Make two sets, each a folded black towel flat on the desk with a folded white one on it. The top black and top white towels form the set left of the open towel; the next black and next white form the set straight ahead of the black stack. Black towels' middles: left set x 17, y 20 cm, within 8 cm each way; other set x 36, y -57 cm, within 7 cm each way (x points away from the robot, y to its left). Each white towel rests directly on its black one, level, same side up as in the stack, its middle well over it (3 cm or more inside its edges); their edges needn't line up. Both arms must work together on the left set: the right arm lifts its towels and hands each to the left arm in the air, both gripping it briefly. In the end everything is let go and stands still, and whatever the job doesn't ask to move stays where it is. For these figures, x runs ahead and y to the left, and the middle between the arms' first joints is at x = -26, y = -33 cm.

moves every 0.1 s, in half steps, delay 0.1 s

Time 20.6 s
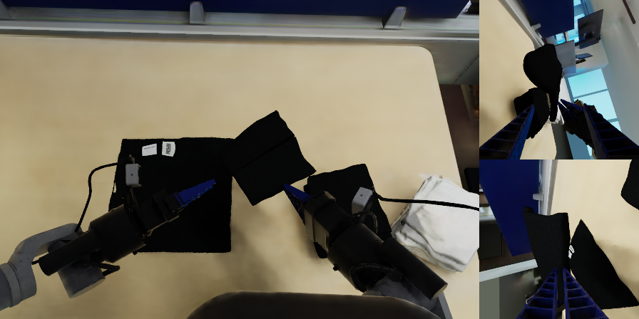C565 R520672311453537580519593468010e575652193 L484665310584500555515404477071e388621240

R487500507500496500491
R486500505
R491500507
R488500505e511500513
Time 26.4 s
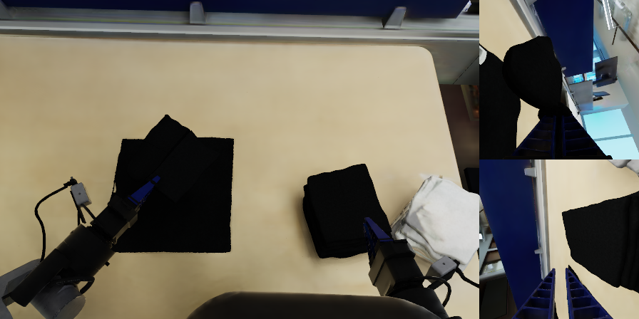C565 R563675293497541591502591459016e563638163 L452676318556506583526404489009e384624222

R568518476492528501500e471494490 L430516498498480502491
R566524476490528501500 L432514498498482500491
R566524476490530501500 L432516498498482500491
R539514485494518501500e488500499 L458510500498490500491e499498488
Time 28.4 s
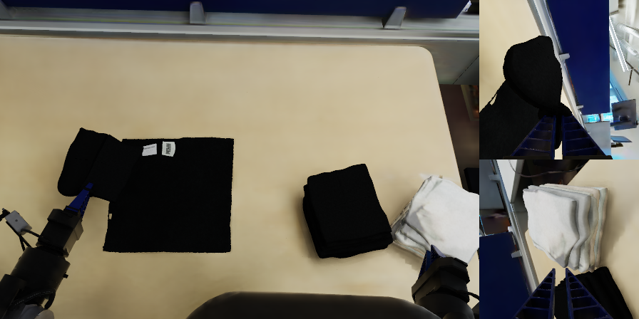C565 R600689281543558569469581451016e553642167 L413684317522512597528404505009e383623211

R533516491494514503500 L430514498496480500491
R525514492496512502500 L432516498496482500491
R514506497498508502500 L432518498494482499491
R506504497e540492493 L430516498494480499491
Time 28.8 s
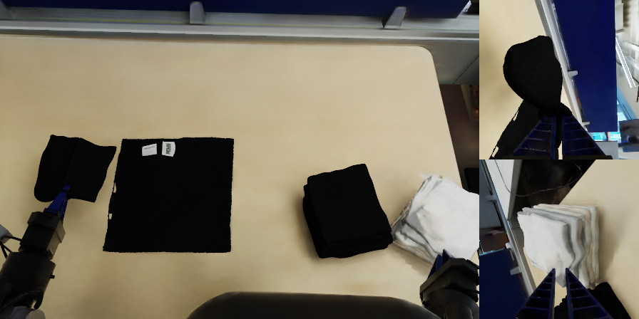C565 R606692280548561563463579451016e556644169 L399688317509514599527404512009e384624209

Re549486488 L432520498494480499491
R498502496 L434522498494482497491
R500504496 L434526498492482495491
R502502496e531488491 L436530498492480495491
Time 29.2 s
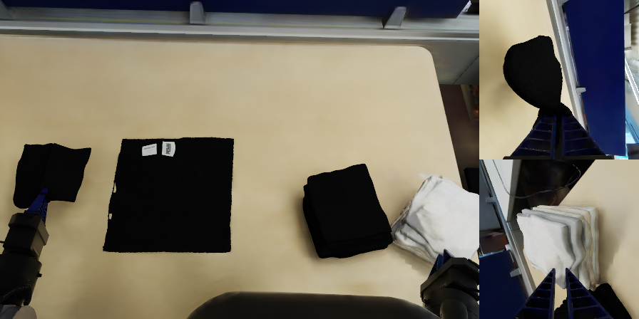C565 R606692280548562562462579452016e562643169 L384692317495519598522405520009e384624208

Re545484490 L456544498489484487491
R498502498 L476552496486488483491
L488534497491494489491
L498530496493496491491
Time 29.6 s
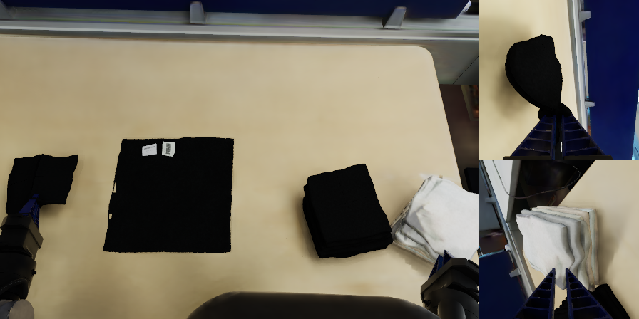C565 R606693280549562562462579451016e566642168 L376701316487528595511405529009e386627209

Re542484494 L500532496493496489491
Re544484494 L501532494493496489491
L500518498497498494491
L502514498497498494491
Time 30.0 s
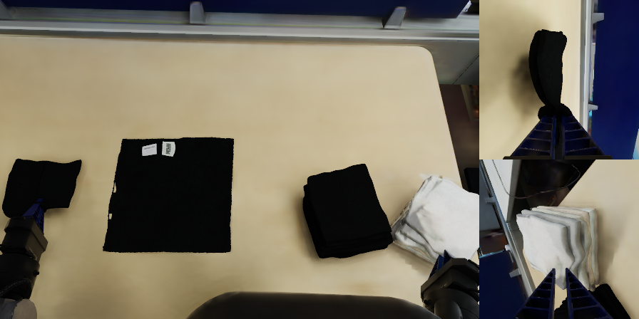C565 R606692280549562562462579451016e570640168 L376706315487533593503406534009e387628211

L500514496497498494491
Re528488498 L502516496497498494491
Re528488498 L502514496498498496491
L500510498
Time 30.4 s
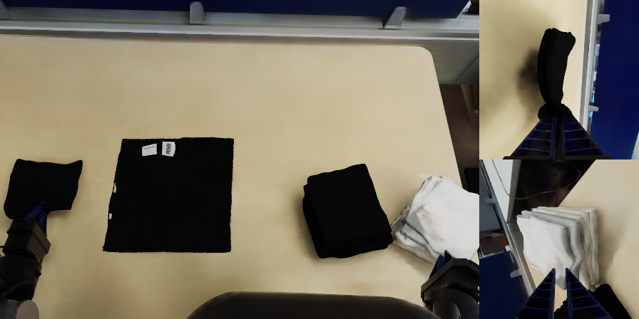C565 R606692280549562562462579452016e572640167 L377709314487535593499406535009e387629211

L500512498498498496491
L500512498497498494491
L500512496497498494491
L500508498498500498529
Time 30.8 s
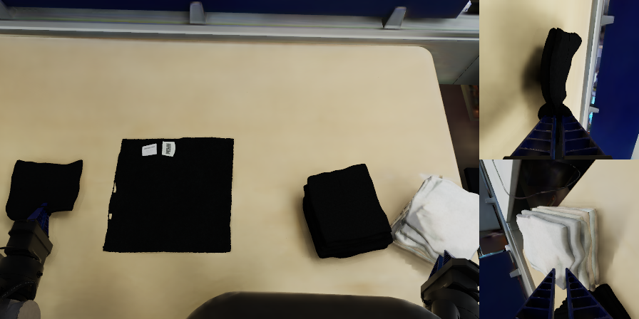C565 R606692280549562562462579452016e573639167 L377711314487537592495407536009e388630212

Re512494499 L502504500498500500529
Re512494499 L500500500500500500521
hold
hold
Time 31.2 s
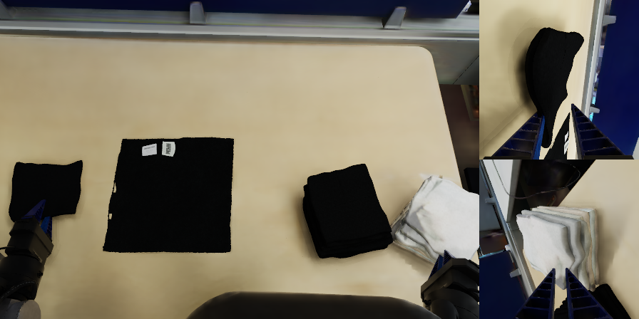C565 R606692280549562562462579452016e574639167 L377712314487537592495407537037e388630212

hold
hold
hold
hold
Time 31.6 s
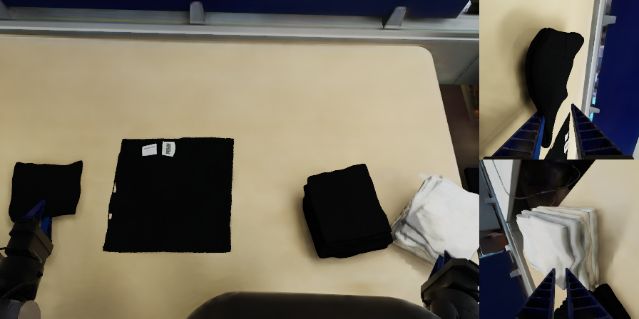C565 R606692280549562562462579452016e575639168 L377712314487537592495407537037e388630212

hold
hold
L500502498488500499500
L500504496476500498500
L505500492474502496500
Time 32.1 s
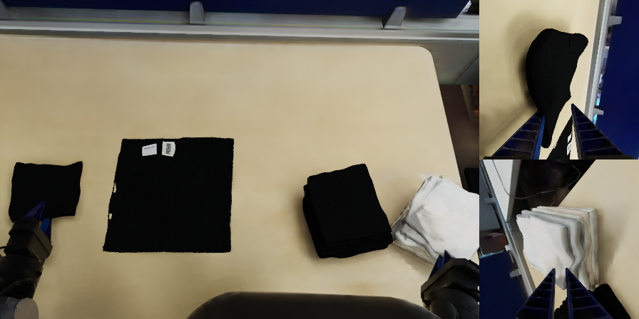C565 R606692280549562562462579452016e575639168 L376713313487543589495410543037e386628211

L509500485473502494500
L508500475480500496500
L511496469486500497500
L511498461492502499500
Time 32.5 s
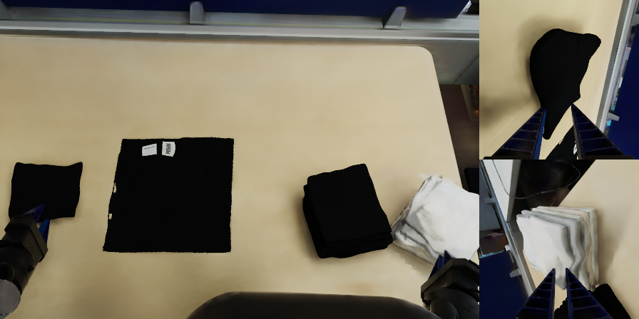C565 R606692280549562562462579452016e575639168 L377713309488558580492419558037e382621209

L511492463
L505472465504500500500
L506450471512500501500
L504442480516500501500
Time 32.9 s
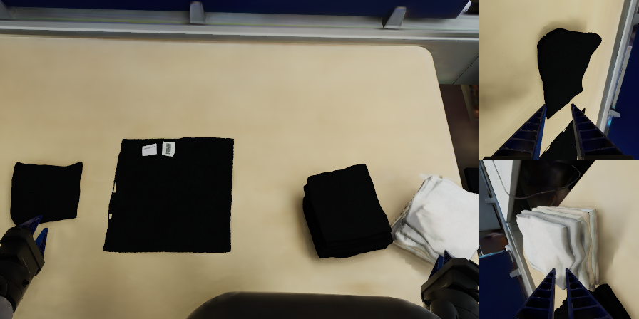C565 R606692280549562562462579452016e575639168 L378709302488558581492418557037e380615205

L505444484516500501500
L501466492510500503500
L502492496e505502486
hold
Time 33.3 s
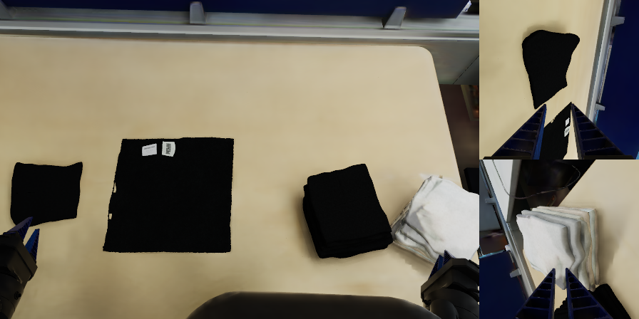C565 R606692280549562562462579452016e575639168 L378700299488550586493413549037e380611200

hold
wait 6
R502502504
R505504508
R505506512502498500500
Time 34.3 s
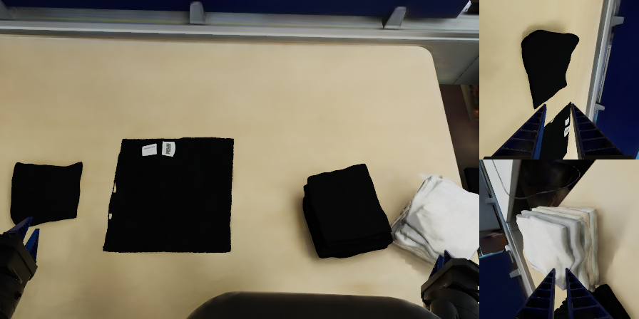C565 R607693280549562562462579451016e575639168 L379700299488550586493413549037e380611199

R505504508
R506504505
R507504509
R507504511
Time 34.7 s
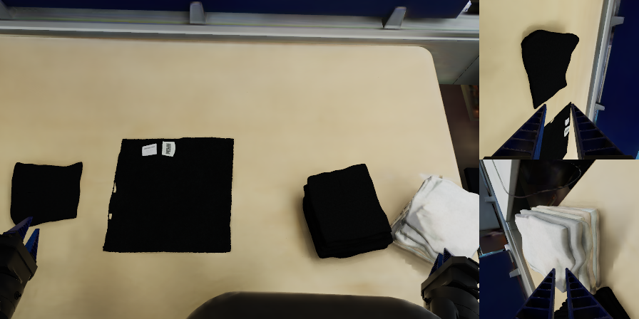C565 R607694281548561563462579452016e576639169 L379700299488550586493413549037e380611199

R505502510
R505504508500498500500
R505506508
R507508509
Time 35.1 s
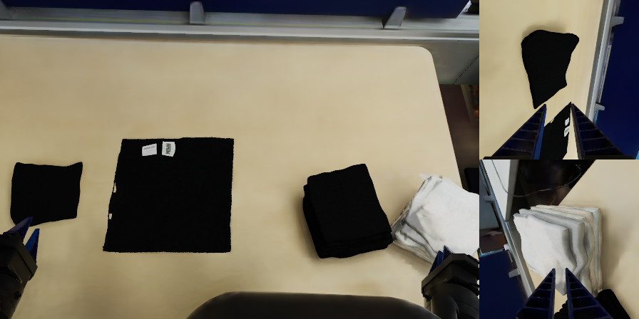C565 R608695282548561563463579451016e577640170 L379700299488550586493413549037e380611199

R505504508
R503506506
R503508506
R502508504
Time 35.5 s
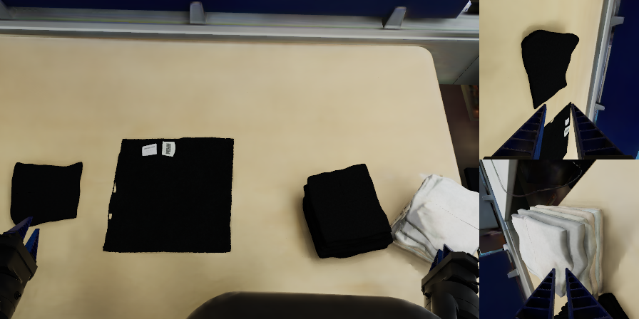C565 R609696283548561563463579451016e577640171 L379700299488550586493413549037e380611199

R500508502
R500508502
R498508502
R498508502
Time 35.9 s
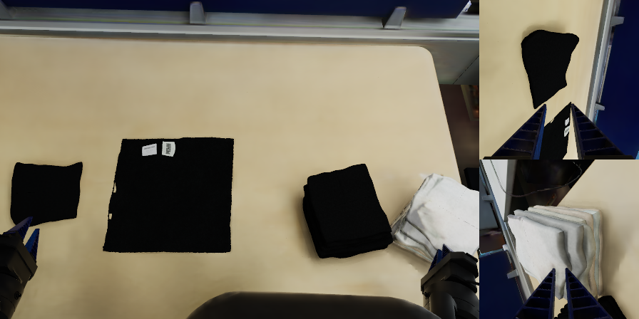C565 R609698284548561563463579451016e577641171 L379700299488550586493413549037e380611199

R500500500
R500500500
hold
hold
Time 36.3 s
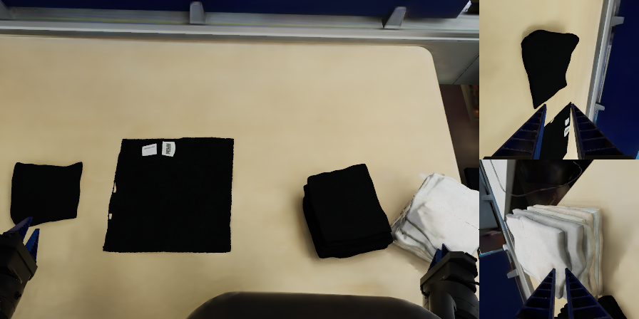C565 R609698284548561563463579451015e577641172 L379700299488550586493413549037e380611199

hold
R502504500
R500506500
R500504500500500500485
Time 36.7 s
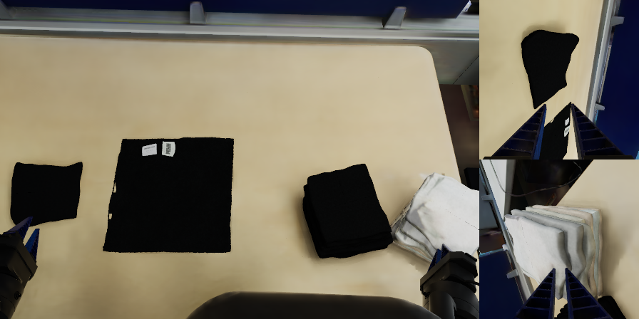C565 R609698284548561563463579451015e577641172 L379700299488550586493413549037e380611199

R500502500500500500485
R500502500500500500488
R500502500500500500489
R500502498500500500489
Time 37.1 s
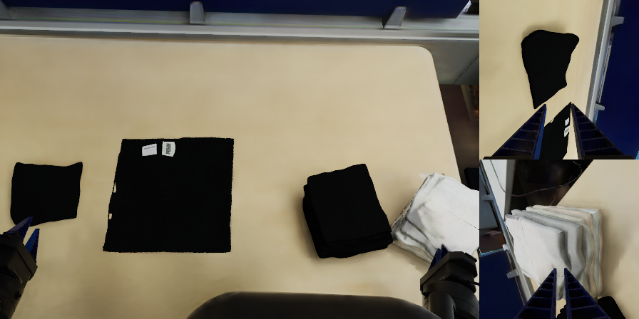C565 R609698284548561563463579451012e577641172 L379700299488550586493413549037e380611199

R500494498502500498490
R500484498506500495490
R498468500515500489490
R498458502525500482490
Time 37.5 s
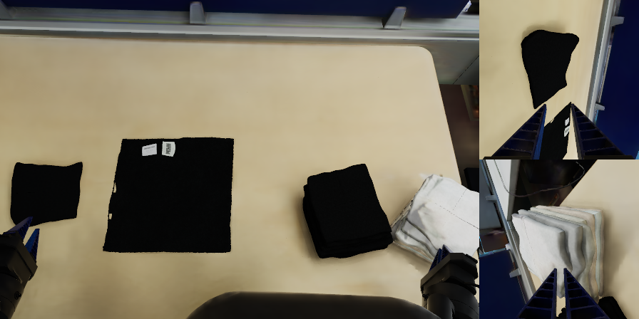C565 R609696284550557565466582454011e573641170 L379700299488550586493413549037e380611199

R498450498527500482490
R501446494525500482490e436496479
R504466498515500489490e471496488
R500494498
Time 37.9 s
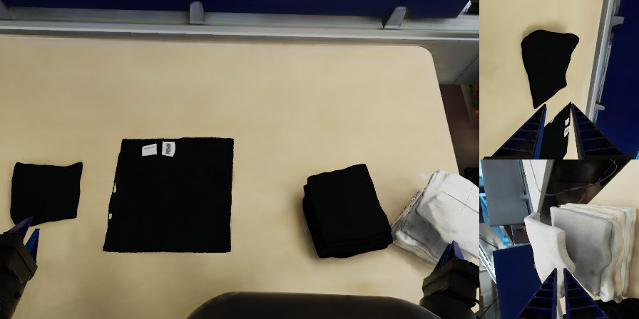C565 R609686284556538574477593470011e560641166 L379700299488550586493413549037e380611199

hold
hold
R502496502
R502496502
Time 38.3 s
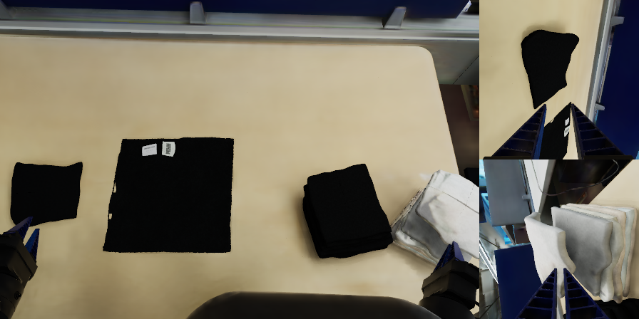C565 R609686284556537574478593470011e559641166 L379700299488550586493413549037e380611199

hold
hold
hold
hold
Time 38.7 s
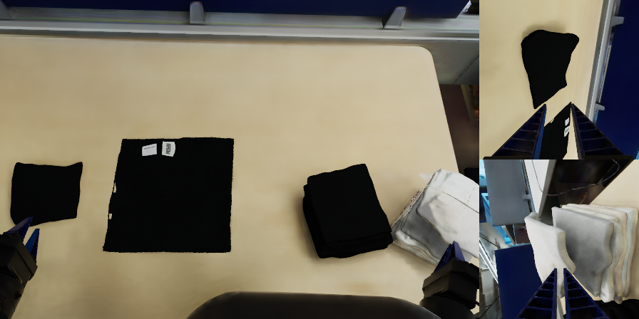C565 R609686284556537574478593471011e560641166 L379700299488550586493413549037e380611199

hold
hold
R487482507500488500490 L512486501506506501500
R473464516500476500490 L524474502512514503500
R456462520498468498490 L534464501516518505508
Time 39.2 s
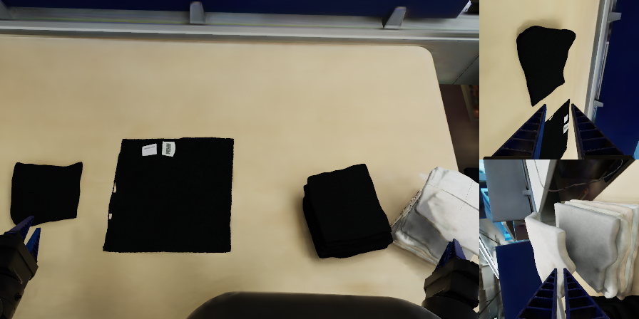C565 R608683285551537578479593470011e564639164 L381698300491547588496412547037e380611198

R444468523498464498490 L540458501519522508508
R438474523500462500490 L548458500521522506510
R438480521500464500490 L550460500518522504506
R435488520498466500490 L552464501516522505509
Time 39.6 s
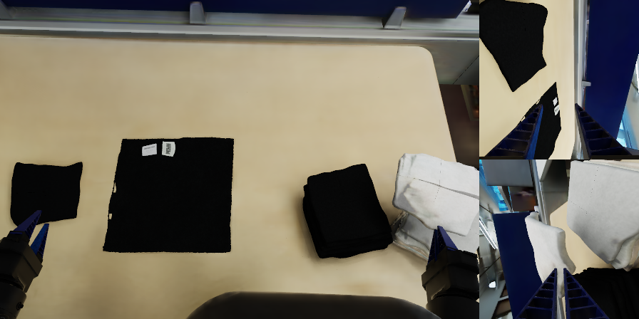C565 R596676290529536588489593465011e581630163 L390689300504534594507406533048e379609198

R433490520498466500490 L555462505516522503506
R434490522500464500490 L559466505516522501508
R434492522500466500490 L559466505514522503506
R436498522498468500490 L557470505512520503509
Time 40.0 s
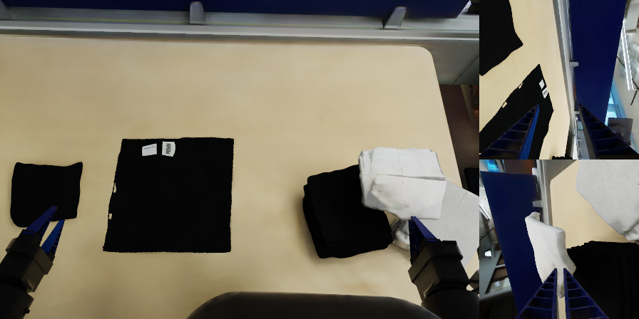C565 R582673295506537593498593463011e594624167 L402681300519523596514403520059e379609200

R432498522500468500490 L561470505512520501506
R433498520500472500490e536496543 L563472505510520501506
R433500520500474500490 L563474505510520501500
R433498520500476500490 L565476504510522501500
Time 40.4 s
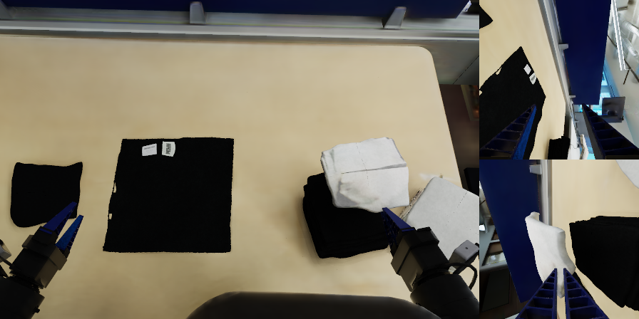C565 R568673299485537592506593463011e604622176 L415676301533516593518402510067e378608203

R433498520500476500490 L565478504508520499500
R433498518500478500490 L565478506506520499500
R433500518500480498491 L565482504506520501500
R433500518500482498491 L565482506506518501500e503512512
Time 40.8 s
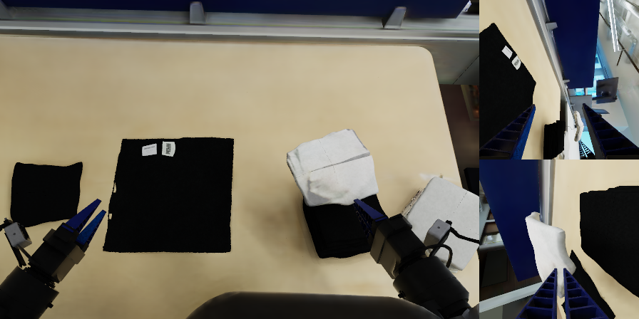C565 R554672303470537588512593465011e610622188 L429672301547511588520402502068e378610206

R433500518500484500491 L567486506506518499500
R433502518500484500491 L565484510508520499500
R433502518500486500491 L565486510506520501500
R433500518500488498491 L563488511506518501500
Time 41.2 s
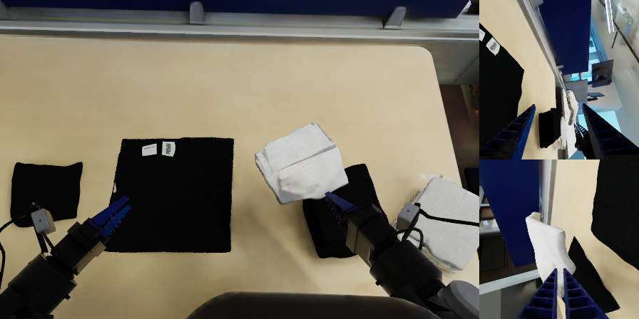C565 R540672307460537584516593467010e612624200 L443669303559507581521402494068e379613210

R431500516500488500491 L567488508506518499500
R431500516500488500491e482530546 L565492510504518500500
R433502516498490500491 L565492512506518499500
R441498515500492500491 L565492512506518499500
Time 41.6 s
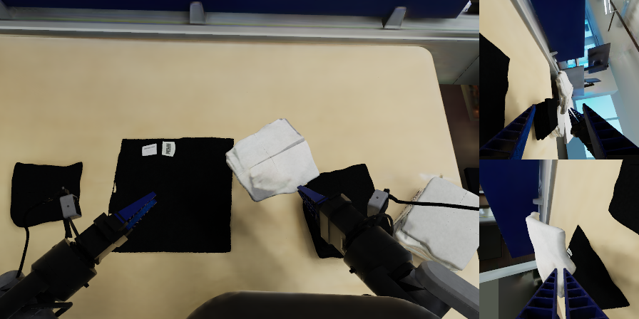C565 R526672311453538580519593468010e610629210 L457667304569505572520403487068e380616217

R449500512500494500491 L565494512504518500500
R464504507 L559496513504518500500
R476502504 L549498512504514500500
R484504503500498498491 L539498511504510500500
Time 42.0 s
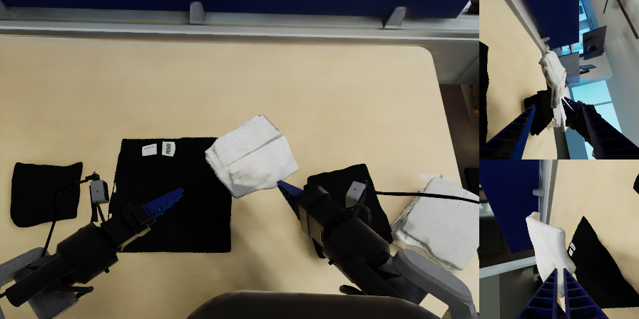C565 R517671313450537578520593468010e606633217 L470666307578502563517403482068e383620224

R492502503 L533500507502508500500
L525500508502508500500
L521500506502506500500
L516498505
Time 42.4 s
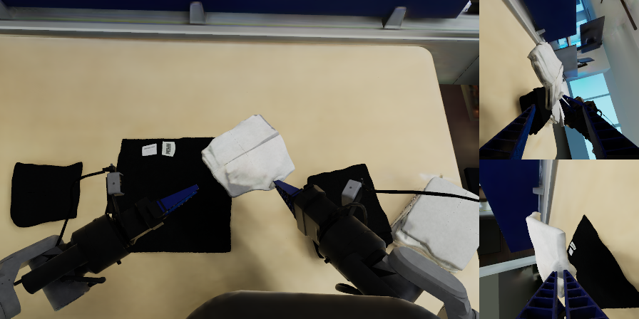C565 R515671313450538578520593468010e605634218 L476666308582501558516404479068e385622229

L512500503500504500500
L512498503
L510498505502504500500
L512500503
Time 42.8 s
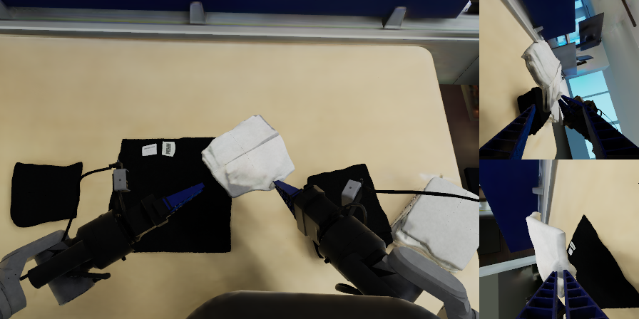C565 R515672313450538578521593468010e605634218 L479666309583500556515404478068e386623231

L510500503502504500500
L506500501
hold
hold
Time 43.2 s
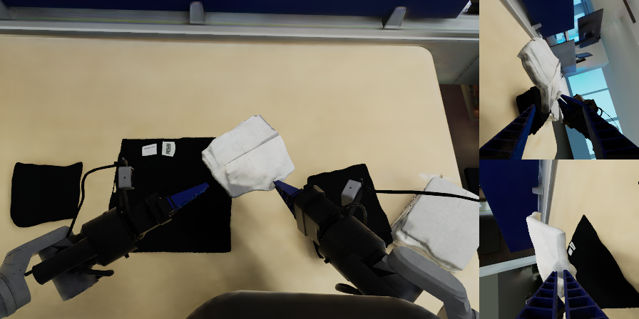C565 R515672313450538578521593468010e605634218 L481666309584500554515404476068e387624233

hold
L517502511
L532504521
L521502514
L517502513500500500493
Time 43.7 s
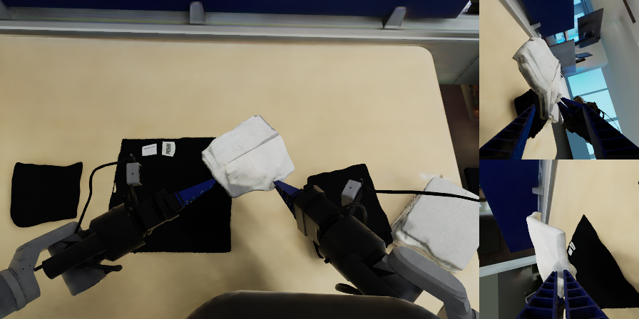C565 R515672313450538578521593468010e605634218 L485666311584500554515404476068e389626235

L521506514498498500493
L523502514500500500495
L517502513
L511502511
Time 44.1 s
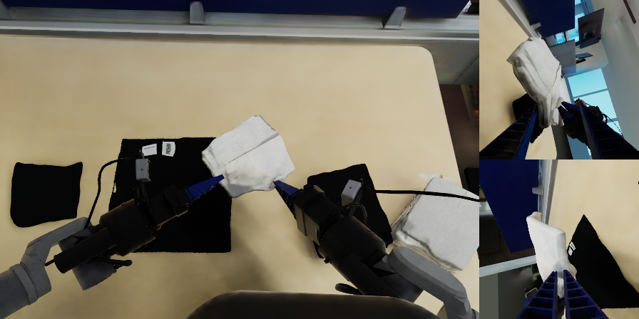C565 R515672313450538578521593468010e605634218 L489666314584499554515404477062e391628237

L511504507498500500488
L511504509500500500488
L513502509500500500494
L511502509
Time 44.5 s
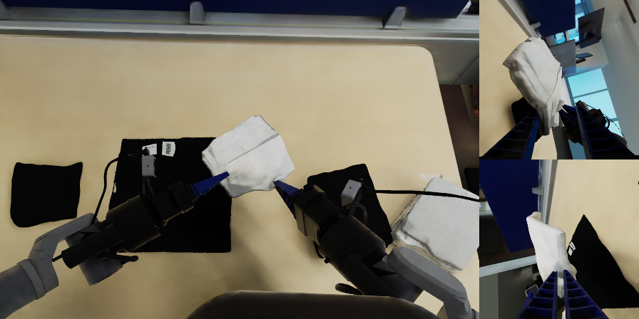C565 R515672313450538578521593468010e605634218 L491667316584500554514404477050e393630239

L508502505
L502502502500498502460
L500500502500500502460
L500500500500500500464
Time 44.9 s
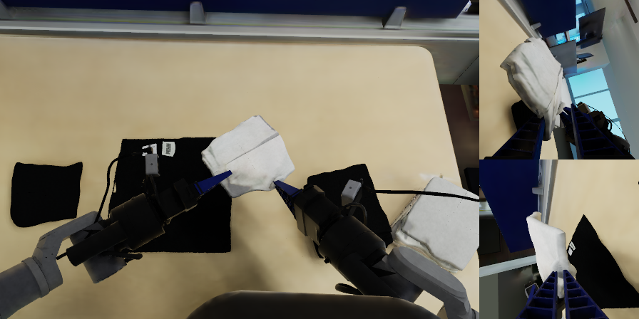C565 R515672313450538578521593468010e605634218 L492667316584500554515404477026e394630240

L500500500500500500483
L502498500500500498490
L502498500500500498490
L500498500500500500490
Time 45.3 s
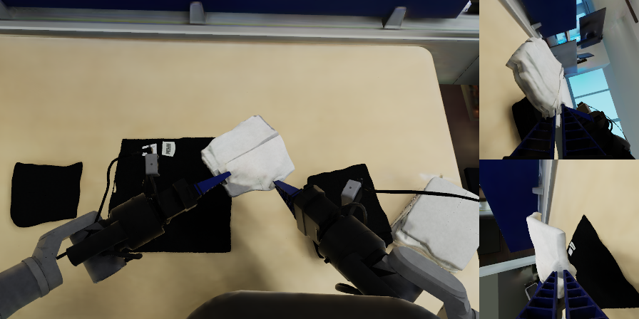C565 R515672313450538578521593468010e605634219 L492667317584500554515404477010e394630240

hold
hold
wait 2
R500500500500500500523
R500500500500500500523
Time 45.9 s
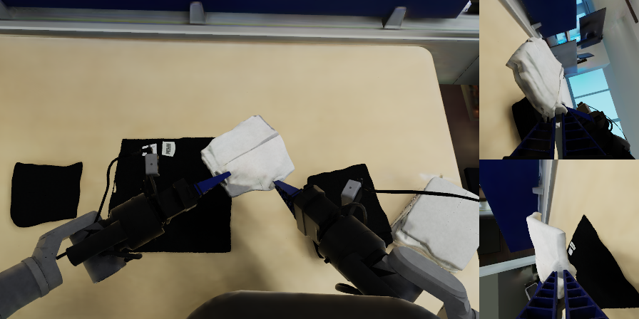C565 R515672313450538578521593468013e605634219 L492667316584500554515404477010e394630240

R500500498500500500516
hold
hold
hold
